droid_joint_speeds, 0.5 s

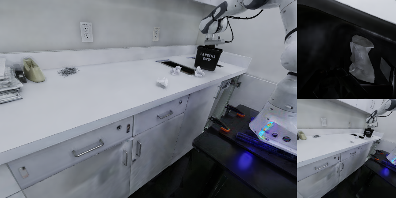R joints -22 39 -17 -85 4 117 12, 541 -421 54, -17 -3 -98, 77 62 -15, 63. Camera 28 756 327, 60 -63 -49, -67 -73 10

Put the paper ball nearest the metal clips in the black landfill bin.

[-0.01, -0.01, 0.02, -0.01, -0.01, 0.01, 0.01, 0.28]
